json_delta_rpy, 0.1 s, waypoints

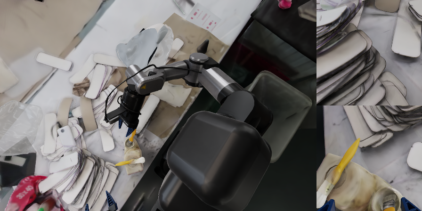R 322 85 278, -13 75 -65, 93 -14 -35, 54. L 235 412 244, 75 -32 -59, -36 -93 4, 101. Camera 187 -4 1037, 9 -13 -99, -81 -58 0

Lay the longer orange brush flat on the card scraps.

{"right": {"position": {"x": -20.2, "y": 16.6, "z": -14.1}, "rotation": {"roll": -5.4, "pitch": -0.9, "yaw": 5.1}}}
